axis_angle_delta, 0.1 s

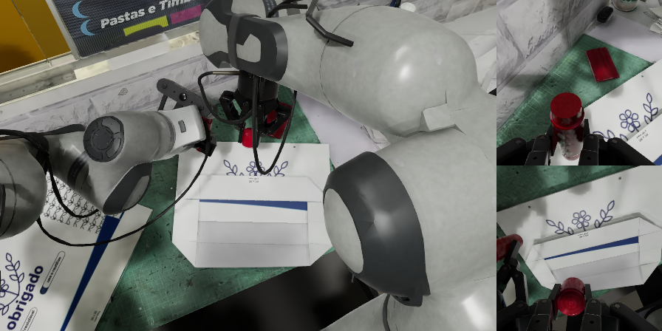R 444 -208 212, -26 24 -93, -67 -75 -1, 30. L 534 -139 137, 31 -53 -79, -86 -51 1, 30. Camera 19 -14 1019, 41 -18 -89, -41 -91 0

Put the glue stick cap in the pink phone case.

right position: -4.7 -4.2 -2.1; rotation: 0.14 -0.07 0.99 12.7; gripper: 0.0
left position: 3.9 -3.2 -1.5; rotation: -0.77 -0.46 -0.45 8.7; gripper: 0.0
